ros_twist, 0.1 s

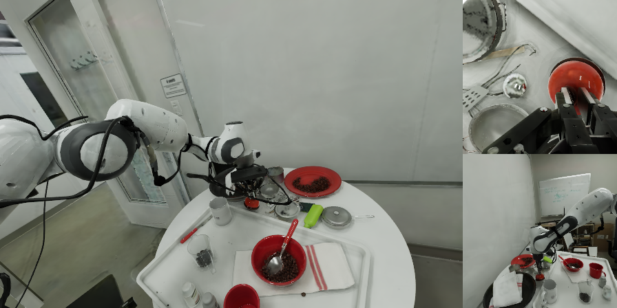R 752 87 81, 0 0 -100, -72 70 0, 10. Camera 295 -426 597, 57 72 -39, 69 -68 -24

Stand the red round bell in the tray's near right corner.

twist: {linear: {x: -0.005, y: 0.002, z: -0.004}, angular: {x: 0.00, y: 0.00, z: 0.00}}
gripper: {position: 0.000}
